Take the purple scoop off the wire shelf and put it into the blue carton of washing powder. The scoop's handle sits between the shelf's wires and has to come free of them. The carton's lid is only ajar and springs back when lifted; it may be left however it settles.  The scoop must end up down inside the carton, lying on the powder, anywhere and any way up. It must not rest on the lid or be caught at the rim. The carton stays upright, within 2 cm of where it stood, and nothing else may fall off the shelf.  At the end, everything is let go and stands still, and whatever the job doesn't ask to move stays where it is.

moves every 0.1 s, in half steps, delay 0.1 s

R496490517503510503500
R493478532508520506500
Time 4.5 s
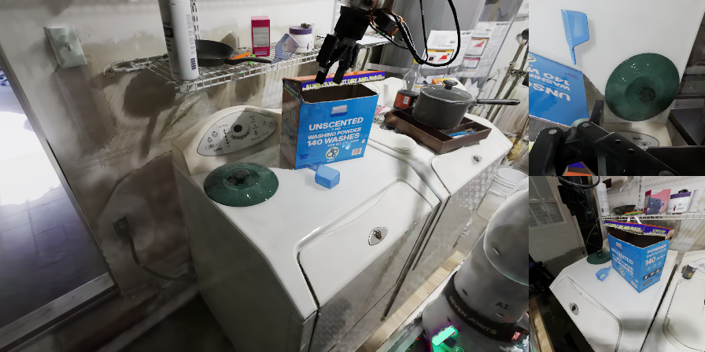C535 R540554426472596496435478427088e617491323

R486466556513532513500
R484456573516542517500
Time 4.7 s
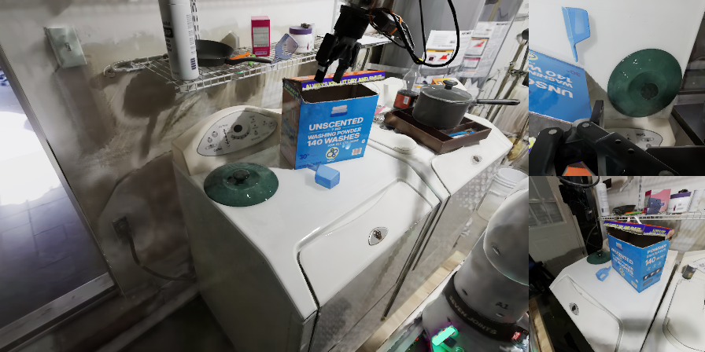C535 R539553430470595500431479431088e617491323

R481452580517546519500
R480450583517548521500
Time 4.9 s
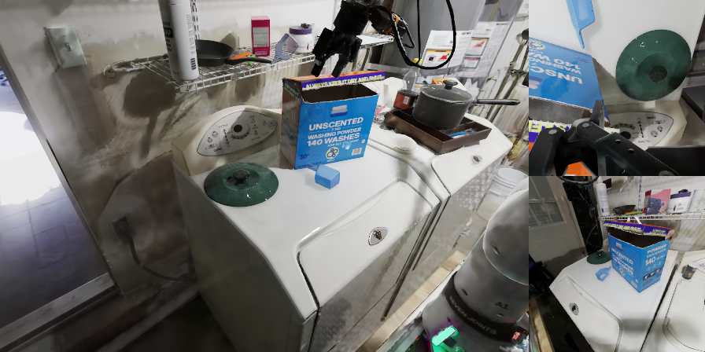C535 R539551434468594506427479435088e617491323

R476450583517548521500
R472454586517548521500
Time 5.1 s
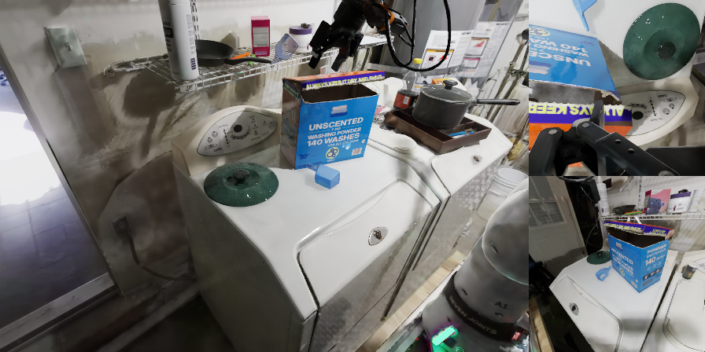C535 R538547440464592515420478443088e616491323

R471460589517550521500
R471464591517550519500
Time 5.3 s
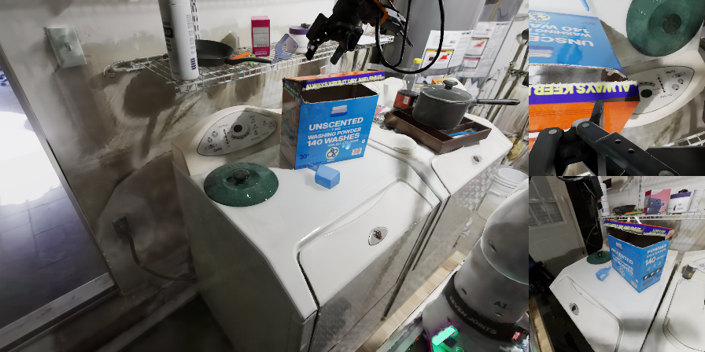C535 R536544446462589523415476452088e616491323

R474468592517550519500
R477470596518548516500
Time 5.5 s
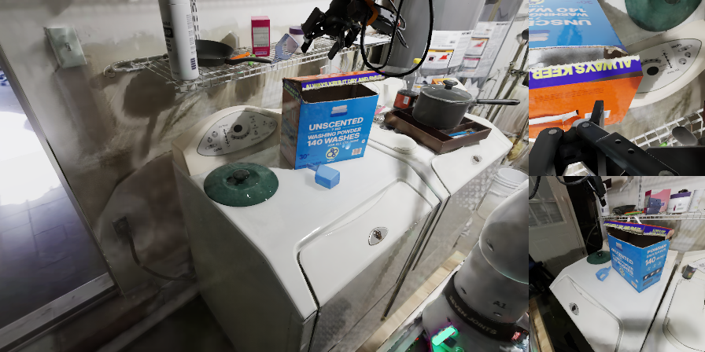C535 R534542452460586532411473462088e614491324

R479470599518548516500
R480470601518550516500
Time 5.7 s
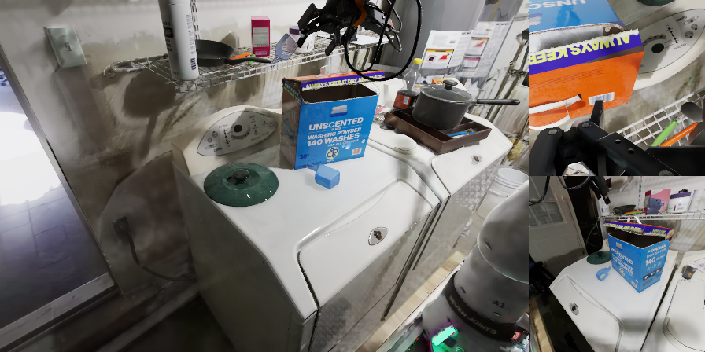C535 R533540459461583540409471471088e612491325

R478472601518550516500
R478474601519550518500
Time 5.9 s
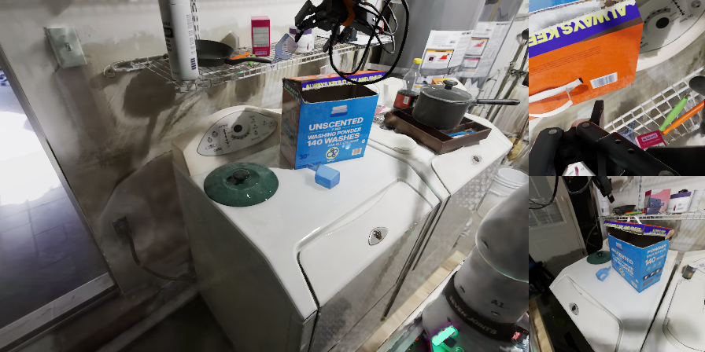C535 R532538465463579549407468481088e610491328

R476478604519548518500
R476480604519548518500
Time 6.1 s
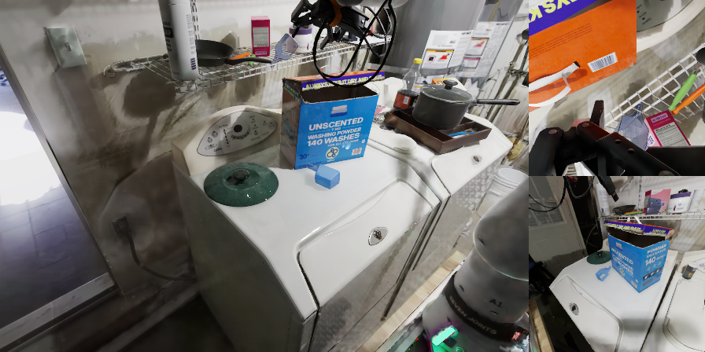C535 R530536472466575557407464492088e607491330

R477482606519548518500
R475482606519548520500
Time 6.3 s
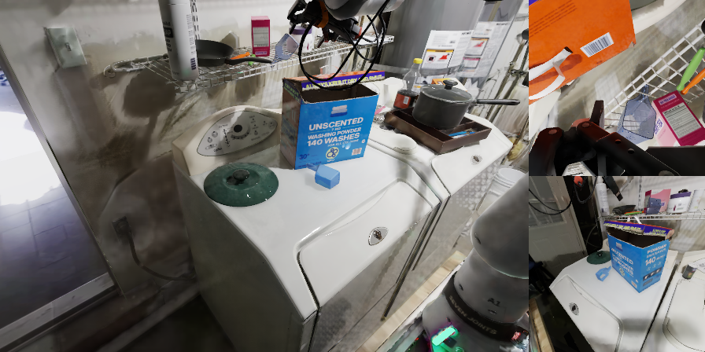C535 R529536478471571564408461501088e605491334

R475486608519546520500
R477488606519544520500
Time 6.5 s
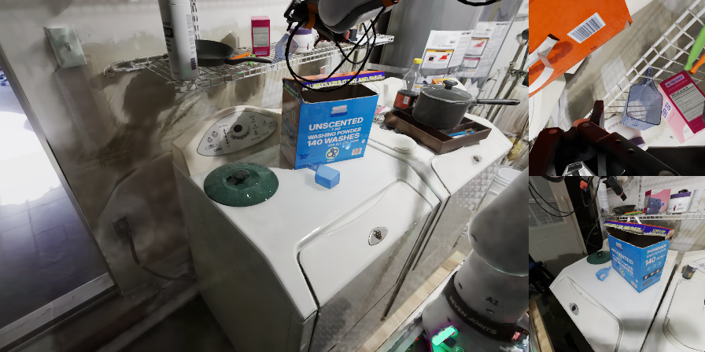C535 R528535485476567571410457511088e602492338

R482490582514532517500
R482492576514530515500
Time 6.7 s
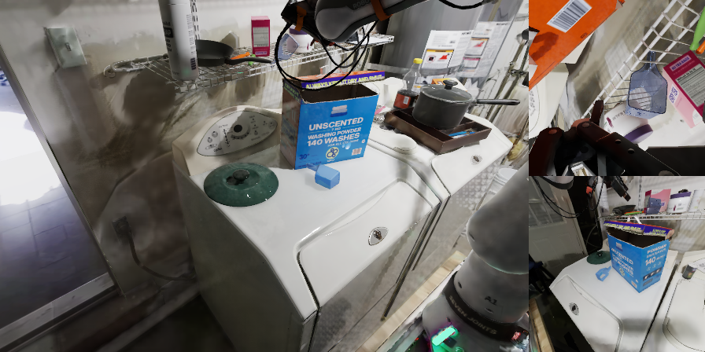C535 R527535491482563575414453518088e600493343

R484492567511526514500
R486492563511526514500
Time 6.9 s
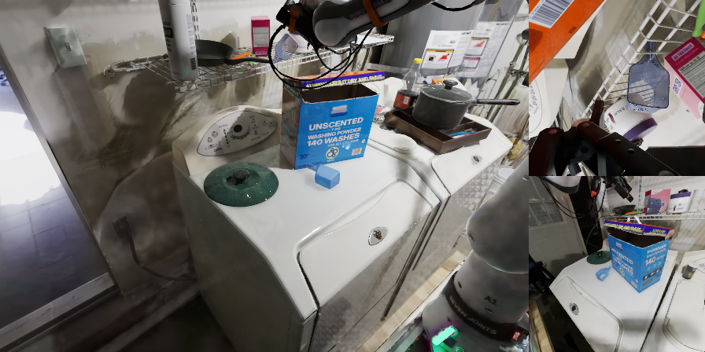C535 R526536496485560578417450523088e598494347

R488496556511522512500
R493498549508520508500
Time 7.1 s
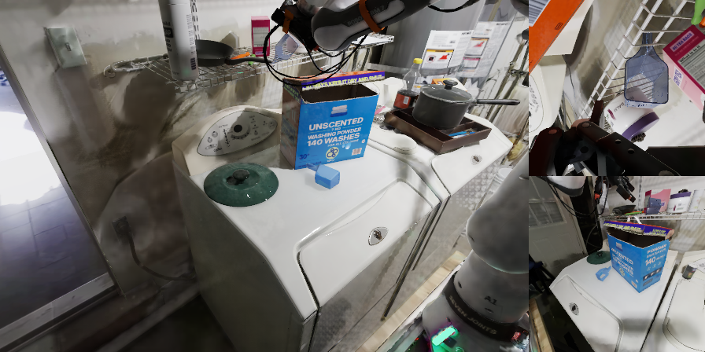C535 R525536500488557581421445527088e597495351

R495498540508518506500
R495498534505516505500
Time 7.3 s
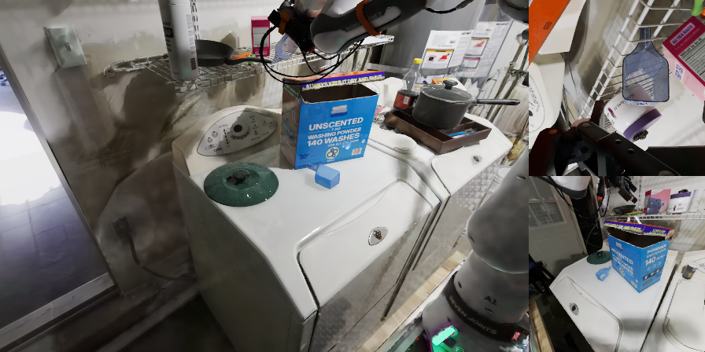C535 R525537503490556583423444529088e596496353

R494496530505514505500
R494498528505514503500
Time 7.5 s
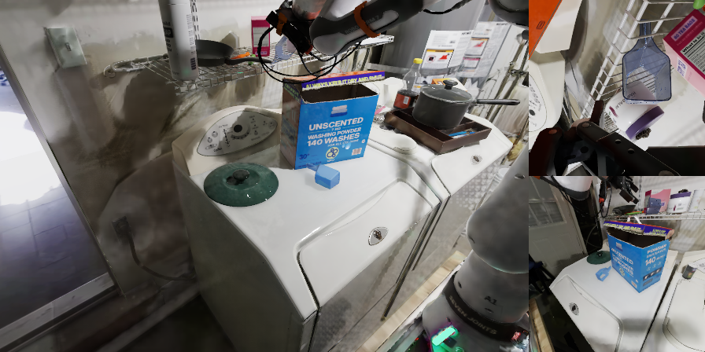C535 R525537504492555583424443530088e595497355

R496498528507514503500
R495498524505512503500
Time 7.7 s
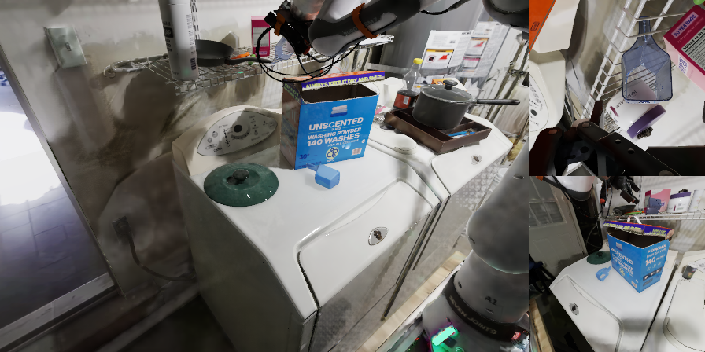C535 R525538506493554584425442532088e594497356

R496496517504508501500
R497492513502506502500
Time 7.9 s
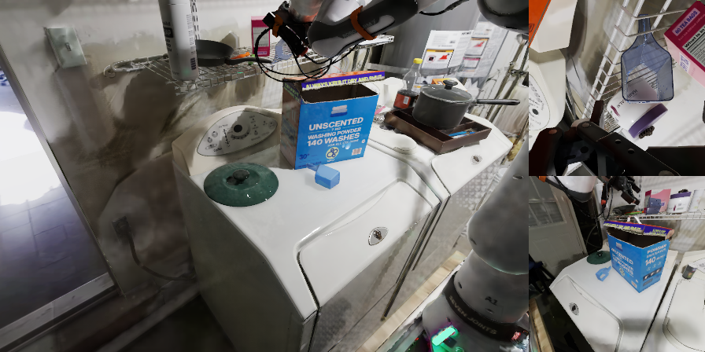C535 R525538507495553584426441533088e594498357

R498490511
R498490509
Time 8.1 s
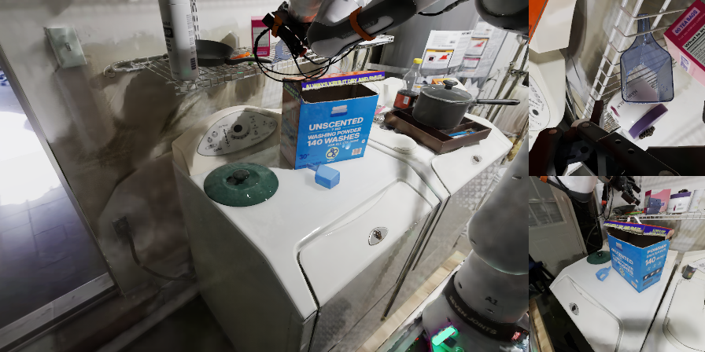C535 R525538507495553585427440533088e593498357

R497492507
R497494505
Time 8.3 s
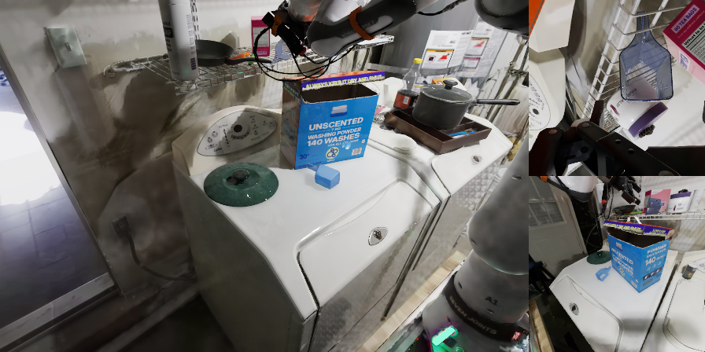C535 R525538508495553585427440533088e593498357

R497498505
hold
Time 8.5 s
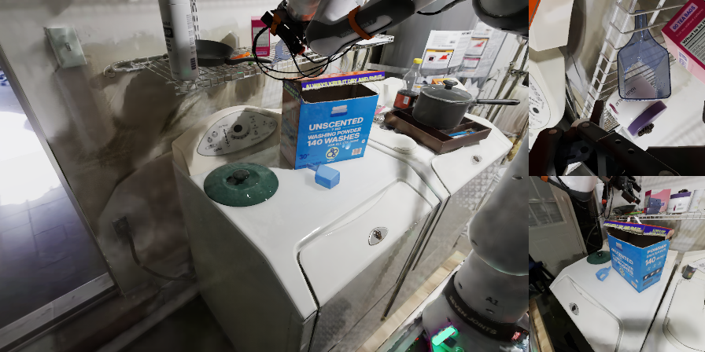C535 R524537508496553585428440534088e593499358

hold
hold
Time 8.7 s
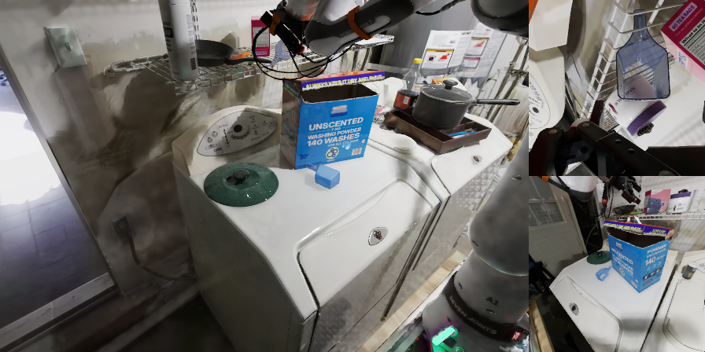C535 R524537509496553585428440534088e593499358

hold
hold
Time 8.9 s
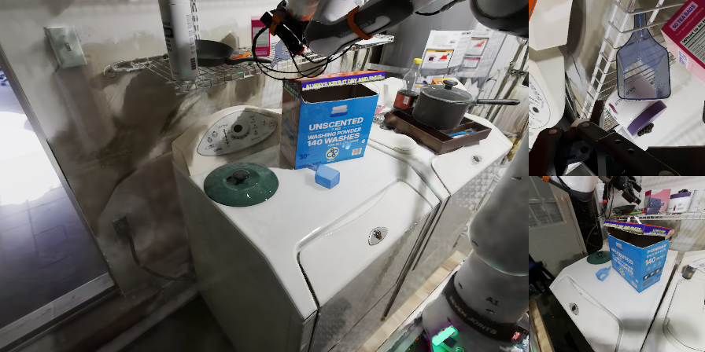C535 R524537509496552585428440534088e593499358

hold
R499516523504496499500
R496530544506492501500
R493540559506490501500
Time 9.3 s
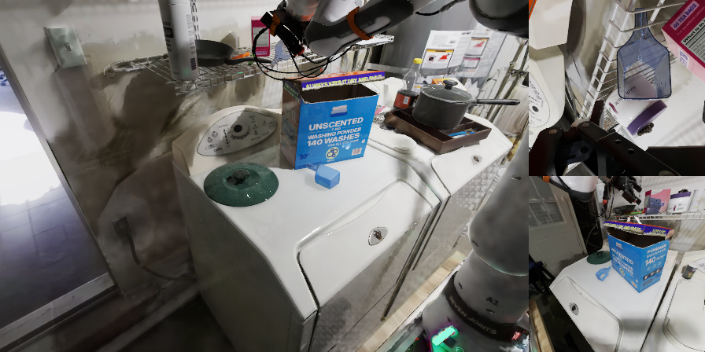C535 R525538509497552585427440533088e592499359

R490536554505490503500
R489528552503492503500
